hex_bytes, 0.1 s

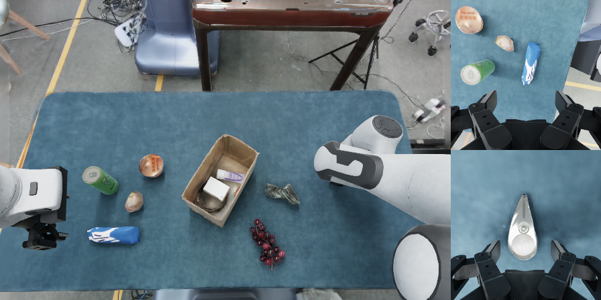R 378 852 289, -1 100 1, -10 0 -99, 68. L -347 571 89, -1 100 0, 20 0 -98, 77. Camera 875, 1 92 39, 100 -1 0

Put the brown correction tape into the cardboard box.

80080080080080080040880080080080080080017A
